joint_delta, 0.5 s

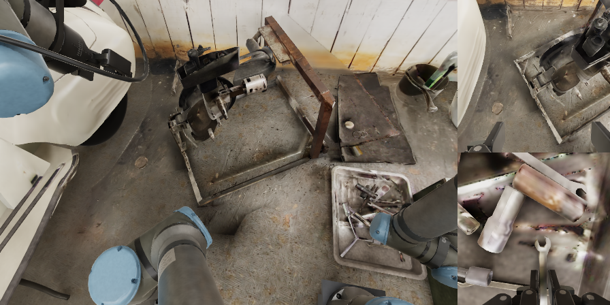R joints -109 -131 -147 6 90 -29, 256 -511 26, 0 0 -100, 16 -99 0, 13. L joints -45 -54 -110 -86 72 40, 372 346 603, 46 -1 -89, 3 -100 2, 88. Camera 33 4 944, 48 14 -87, 17 -98 -7

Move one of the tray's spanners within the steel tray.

R500489502508500499487
